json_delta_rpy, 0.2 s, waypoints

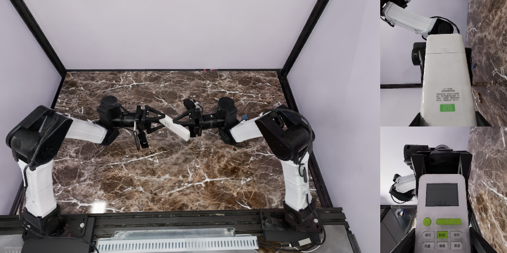R 311 -9 157, -14 99 1, 0 1 -100, 55. L 334 43 157, -2 -100 -1, 0 1 -100, 54. Camera -114 -30 838, 52 -3 -85, -3 -100 2

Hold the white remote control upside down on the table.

{"right": {"position": {"x": 0.6, "y": -0.3, "z": -0.8}, "rotation": {"roll": -0.5, "pitch": 0.1, "yaw": -0.4}, "grip": 0.82}, "left": {"position": {"x": -0.3, "y": 1.0, "z": 0.7}, "rotation": {"roll": -0.2, "pitch": 0.3, "yaw": 0.2}, "grip": 0.40}}
